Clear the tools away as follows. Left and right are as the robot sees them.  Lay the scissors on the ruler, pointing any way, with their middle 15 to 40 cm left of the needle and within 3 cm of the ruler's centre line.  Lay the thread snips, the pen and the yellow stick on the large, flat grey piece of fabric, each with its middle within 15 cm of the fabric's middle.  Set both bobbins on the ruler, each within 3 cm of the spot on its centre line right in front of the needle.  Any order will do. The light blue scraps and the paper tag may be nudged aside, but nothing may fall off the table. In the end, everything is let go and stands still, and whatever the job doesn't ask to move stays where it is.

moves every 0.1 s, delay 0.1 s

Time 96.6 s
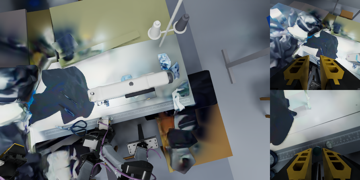C585 R450734217495581559599510496020 L377641205455570555577500564022

R499501508506503503490
R498499508506502503490
R499500508506502503490
R499501508506502503490
R499501508505502502490
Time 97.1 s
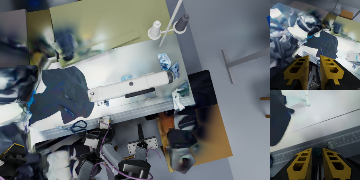C585 R450738217494581559599510496020 L377641205455570555577500564022

R499497508506502502490
R499496507505502502490
R501496506504502502514
R501496506504502501509
R501496506504502501507
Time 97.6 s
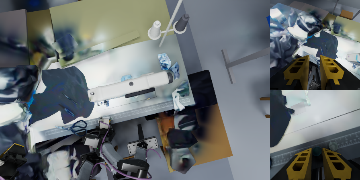C585 R450738218494580560599511496030 L377641205455570555577500564022

R501495506504502501500
R501495506504502502500
R501496505503502501500
R501496504
R499496503
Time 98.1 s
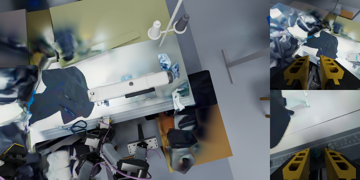C585 R450738219494578562599511495029 L377641205455570555577500564022

R499497501
R498497501
R498498500
R498498500
R498498500
R498498500
R498498500
R498498500
R498498501
R498498501
R498498500
R498498500
R498498500
R499498500
hold
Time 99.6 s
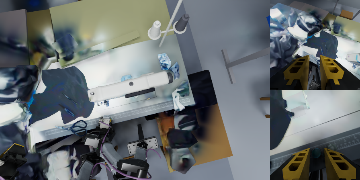C585 R450737219494578563599512494029 L377641205455570555577500564022

hold
hold
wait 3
R500486500
R500471500
R508468507500497501540
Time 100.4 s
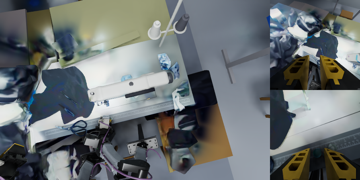C585 R449733219493577563599514494029 L377641205455570555577500564022

R520475513499495500540
R533491517497493496524
R539504516495491493500
R538513511495489492500
R533514510495487494500
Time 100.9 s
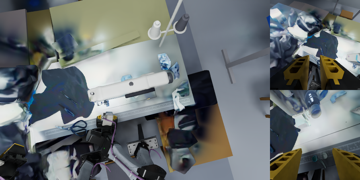C585 R459723228489576564598518496071 L377641205455570555577500564022

R529513511497487496500
R527511512498487498500
R526511511499486498500
R525511511500486499500
R524511510501486499500
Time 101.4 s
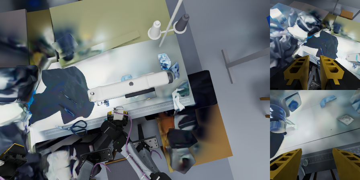C585 R474725234489578562599513501071 L377641205455570555577500564022

R524511509502486500500
R523510508504486500500
R522508508505486500500
R520507508506485500500
R520505509507485500500
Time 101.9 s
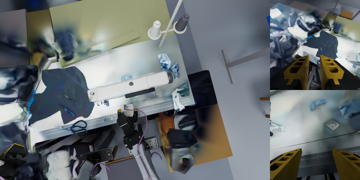C585 R489727239487577563599511507071 L377641205455570555577500564022

R519505509508485500500
R518503509508485500500
R516502510509485500500
R515501511510485500500
R516502512510484499500
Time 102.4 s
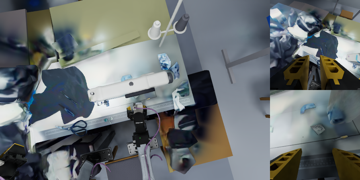C585 R503728242487573567599507512071 L377641205455570555577500564022

R516503513510484499500
R516504514510484499500
R512503514510484499500
R508501513510484499500
R504499513510485500500
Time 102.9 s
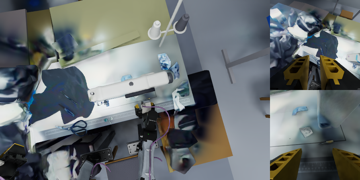C585 R515730246484571569598504519071 L377641205455570555577500564022

R502496514510486500500
R501494515510488500500
R500492515510489500500
R501491516510490500500
R501491515509491501500
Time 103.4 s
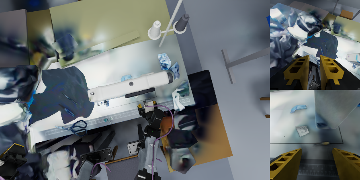C585 R518732248480569570597502526071 L377641205455570555577500564022

R501492514508492501500
R501493513508492501500
R498494511508492501500
R497494509507493501500
R495493508507494502500
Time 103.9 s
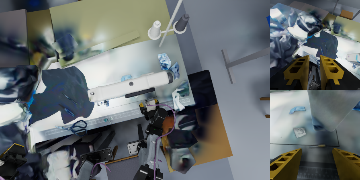C585 R520732250478567571596501529071 L377641205455570555577500564022

R495493508506494502500
R495494508506495502500
R495494508506495502500
R496495506505496502500
R497496504504497501500
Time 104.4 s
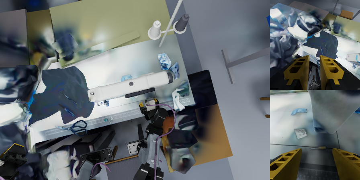C585 R519731251475564572595501532071 L377641205455570555577500564022

R498497503
R499499501
hold
hold
R500502499
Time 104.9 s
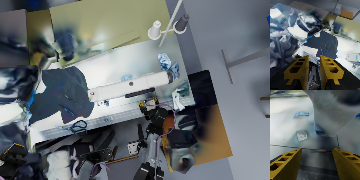C585 R519730252473562574594500534071 L377641205455570555577500564022

R500502499
R500502499
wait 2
R500507502
R500513505
R500516507
R501513507
R501509507
R501505505
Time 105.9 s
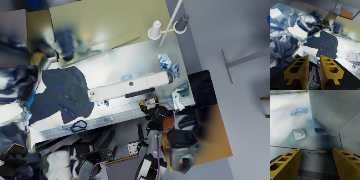C585 R519735254473563573594501534071 L377641205455570555577500564022

R500506503
R500508501
R499511499
R499513497
R499511496
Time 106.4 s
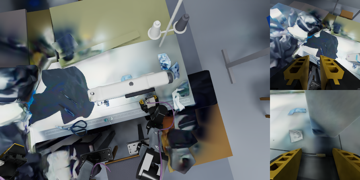C585 R520737256473561574594500534071 L377641205455570555577500564022

R498510495
R497508493497502500500
R497508493497502501500
R497508492497502501500
R497508492497502501500
